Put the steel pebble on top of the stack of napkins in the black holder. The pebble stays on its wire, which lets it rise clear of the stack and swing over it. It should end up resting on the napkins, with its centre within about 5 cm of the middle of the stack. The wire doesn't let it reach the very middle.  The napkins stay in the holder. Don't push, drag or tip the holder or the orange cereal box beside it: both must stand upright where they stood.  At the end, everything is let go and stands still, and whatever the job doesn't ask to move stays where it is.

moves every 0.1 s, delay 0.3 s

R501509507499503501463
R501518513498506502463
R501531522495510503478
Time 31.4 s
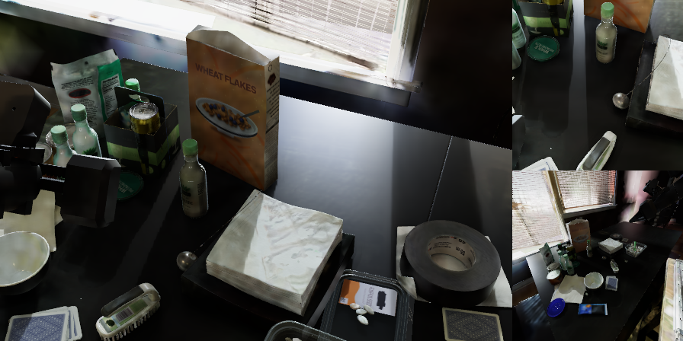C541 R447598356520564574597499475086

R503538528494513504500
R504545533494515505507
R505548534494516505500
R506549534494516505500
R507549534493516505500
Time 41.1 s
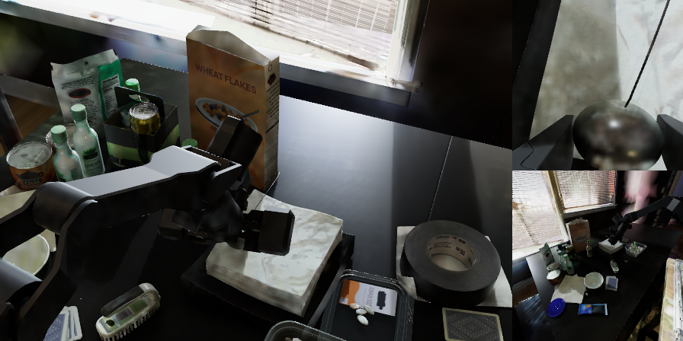C541 R495658387518588544597490480038

R521504502500486501500
R518507501501487501500
R512510500500491501500
R508512500500495501500
R504510500
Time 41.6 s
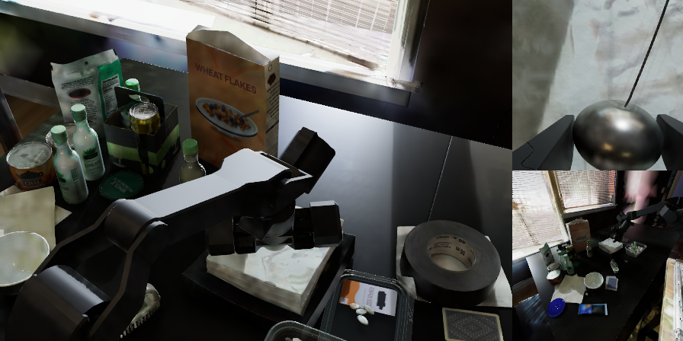C541 R508660388504588548599492506038

R502508500
R500505499
R500504499
hold
hold
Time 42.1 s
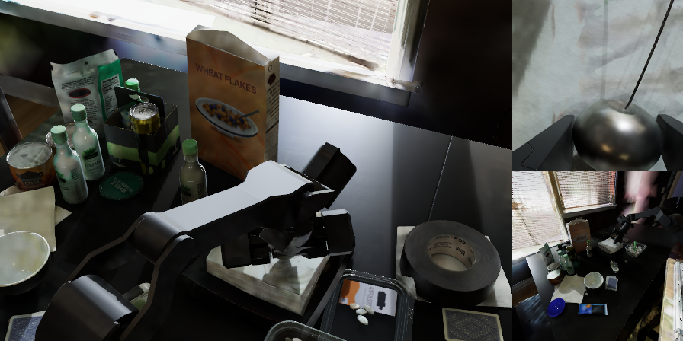C541 R510665388501588548599493510038

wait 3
R500500500500500500518
R499500500500499500518
R500500500500500500510
hold
hold
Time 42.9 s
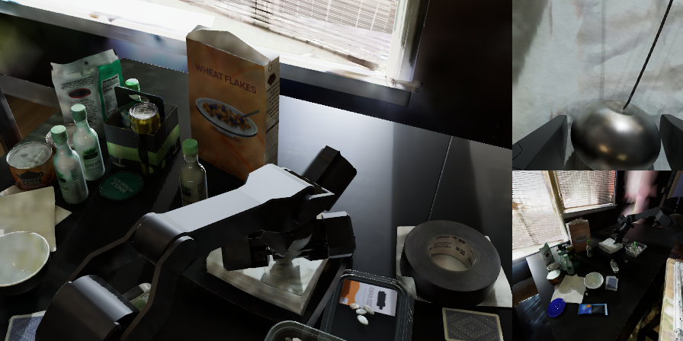C541 R510665388501588548599493510059

hold
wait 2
R499490495
R498480490500501501500
R491467483501504501500
R486459476502507501500
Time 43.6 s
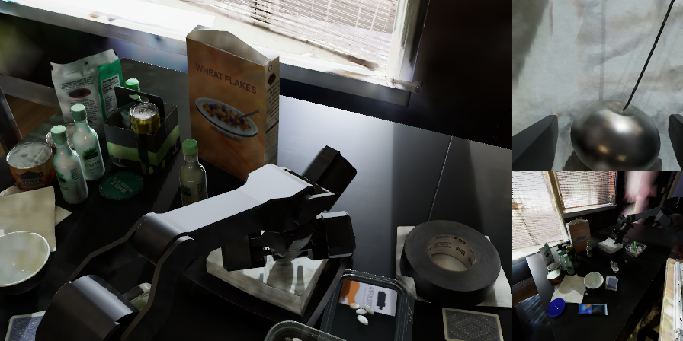C541 R510665387501588548599493510054

R480458472502509502500
R477460472502510502500
R479467475502510502500
R481473479501509501500
R486481485501507501500
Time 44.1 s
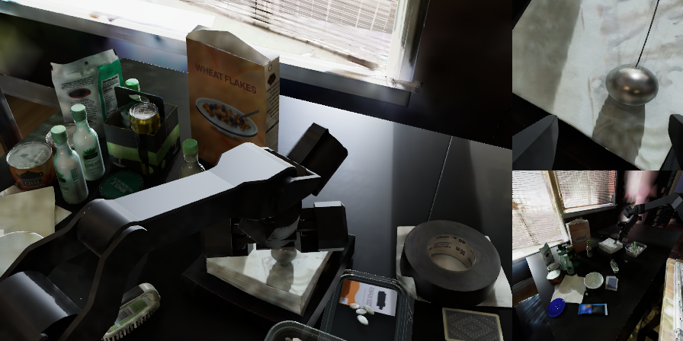C541 R503645376505587550600495499054

R490487489501505501500
R495494494
R498498498
hold
hold
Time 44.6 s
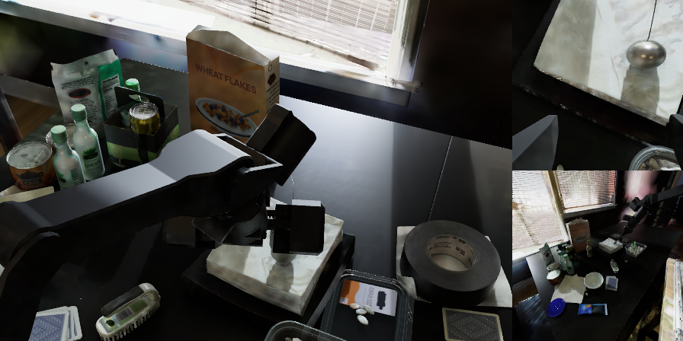C541 R496636368509586550599496488054

hold
hold
hold
hold
hold
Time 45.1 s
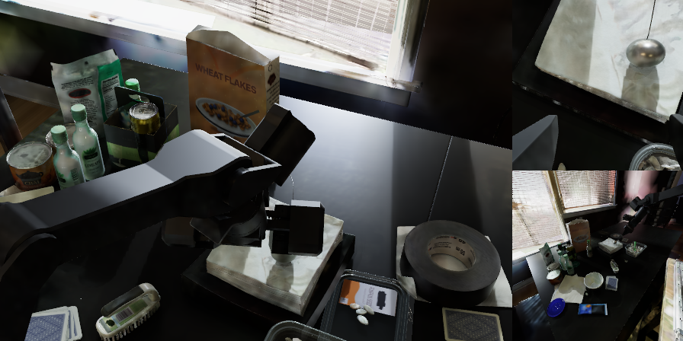C541 R496636368509586550599497488054

hold
hold
hold
hold
hold
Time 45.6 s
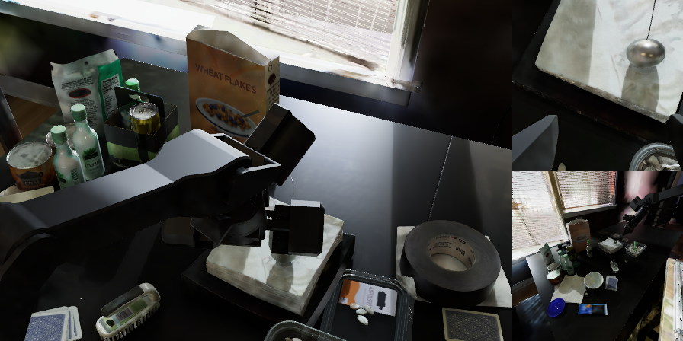C541 R496636368509586550599497488054

hold
hold
hold
hold
hold
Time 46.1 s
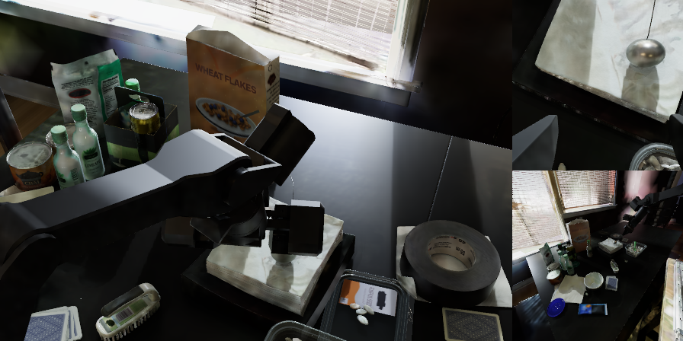C541 R496636368509586550599497488054

done
